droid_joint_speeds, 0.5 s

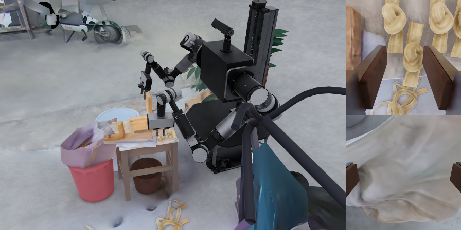R joints 123 -66 -86 -114 31 133 11, 403 -464 355, 23 2 -97, 0 -100 -3, 74. L joints -136 -94 127 -106 -53 125 30, 477 194 487, -6 -30 -95, -98 19 0, 29. Camera 868 1477 1529, -28 -78 -56, -94 34 0

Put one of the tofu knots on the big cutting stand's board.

[0.00, 0.00, 0.00, 0.00, 0.00, 0.00, 0.00, 0.00, 0.00, -0.05, 0.04, 0.02, 0.07, -0.02, -0.11, 0.60]
